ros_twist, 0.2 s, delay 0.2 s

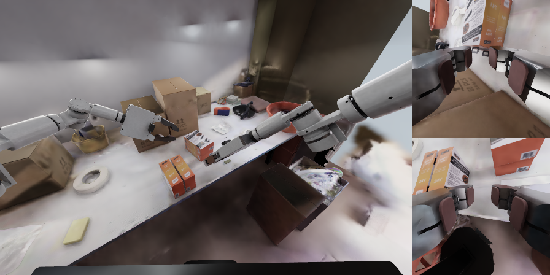R 536 -9 105, 29 56 -78, 60 -74 -31, 45. L 738 195 134, 33 -73 -59, -51 39 -77, 45. Base. Camera 56 2 639, 79 1 -62, -1 -100 -2

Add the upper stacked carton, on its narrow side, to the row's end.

right_twist: {linear: {x: 0.044, y: -0.020, z: -0.003}, angular: {x: -0.22, y: -0.19, z: 0.03}}
right_gripper: {position: 0.045}
left_twist: {linear: {x: 0.035, y: -0.008, z: 0.013}, angular: {x: -0.01, y: -0.03, z: 0.03}}
left_gripper: {position: 0.044}
cmd_vel: {linear: {x: 0.000, y: 0.000}, angular: {z: 0.00}}
